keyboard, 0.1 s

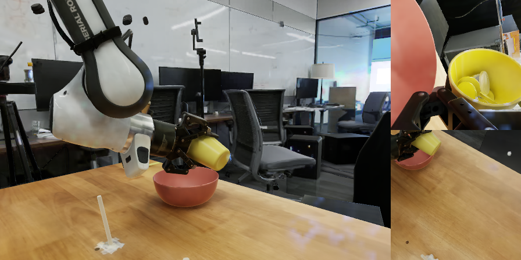R 31 139 626, 81 31 49, 39 -92 -6, 73. Camera 280, 0 14 99, 100 2 0

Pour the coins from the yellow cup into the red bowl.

> a1 f1 w2 k3 q1 l2 x39
